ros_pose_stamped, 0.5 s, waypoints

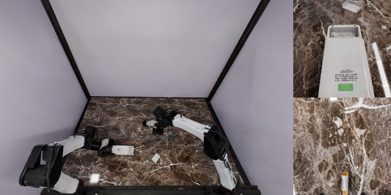R 361 -18 62, 12 36 -93, 98 -18 6, 35. L 224 244 66, 0 -86 -52, -100 0 -1, 54. Camera -88 60 874, 69 -2 -72, -1 -100 3
right_pose: {position: {x: 0.3614, y: -0.0182, z: 0.0617}, orientation: {x: -0.751, y: -0.632, z: -0.165, w: 0.097}}
right_gripper: {position: 0.0349}
left_pose: {position: {x: 0.2245, y: 0.2439, z: 0.0662}, orientation: {x: 0.614, y: -0.617, z: 0.349, w: 0.346}}
left_gripper: {position: 0.0544}

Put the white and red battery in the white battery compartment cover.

right_pose: {position: {x: 0.3672, y: -0.0299, z: 0.0249}, orientation: {x: -0.764, y: -0.625, z: -0.129, w: 0.096}}
right_gripper: {position: 0.0336}
left_pose: {position: {x: 0.2245, y: 0.2441, z: 0.0659}, orientation: {x: 0.614, y: -0.617, z: 0.349, w: 0.346}}
left_gripper: {position: 0.0447}
